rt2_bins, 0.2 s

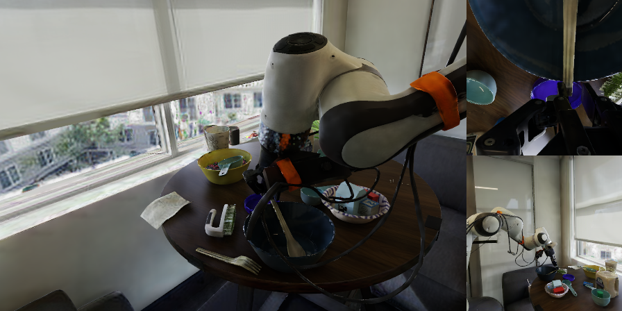R 644 207 86, 34 -19 -92, 49 87 0, 22. Camera 298 622 412, 69 -62 -38, -69 -72 -8

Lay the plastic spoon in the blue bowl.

0 128 128 128 128 128 128 192
